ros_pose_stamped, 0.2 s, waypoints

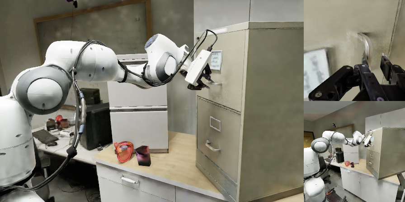R 711 -282 533, 73 -39 -55, -42 39 -82, 28. Camera -173 -556 680, 81 54 -23, 54 -84 -5
pose: {position: {x: 0.7111, y: -0.2823, z: 0.5331}, orientation: {x: -0.397, y: 0.787, z: -0.385, w: 0.272}}
gripper: {position: 0.0279}

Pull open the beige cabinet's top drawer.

pose: {position: {x: 0.7284, y: -0.2892, z: 0.5364}, orientation: {x: -0.406, y: 0.776, z: -0.394, w: 0.279}}
gripper: {position: 0.0002}
